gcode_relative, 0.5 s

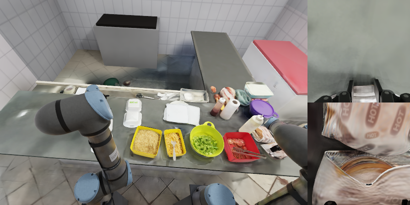R 324 -841 21, 0 0 -100, 30 -96 0, 72. L 515 421 14, 0 0 -100, 20 -98 0, 35. Camera -89 11 963, 64 2 -77, 6 -100 3

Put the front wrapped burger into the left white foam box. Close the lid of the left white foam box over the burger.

T1 G91 G1 X-0.4 Y0.2 Z56.7 A0.0 B0.0 C0.0 S71.7
T2 G91 G1 X-1.5 Y0.3 Z76.3 A0.6 B-2.7 C0.0 S34.3
